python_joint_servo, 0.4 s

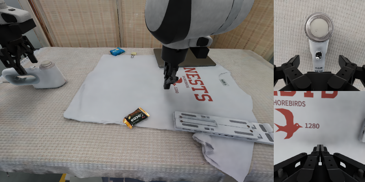R joints 5 13 9 -145 -6 158 65, 443 -129 49, 1 0 -100, -100 1 -1, 1. L joints 7 15 10 -132 -5 146 56, 502 408 93, -1 0 -100, -98 -18 1, 85. Camera 91 -20 340, 74 1 -68, 1 -100 -1
right.servo_j([0.089, 0.226, 0.165, -2.536, -0.100, 2.762, 1.135])
right.gripper.move(0.001)
left.servo_j([0.123, 0.258, 0.181, -2.301, -0.079, 2.544, 0.969])
left.gripper.move(0.085)

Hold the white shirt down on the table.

right.servo_j([0.096, 0.280, 0.150, -2.528, -0.125, 2.807, 1.152])
right.gripper.move(0.000)
left.servo_j([0.125, 0.309, 0.172, -2.300, -0.099, 2.599, 0.982])
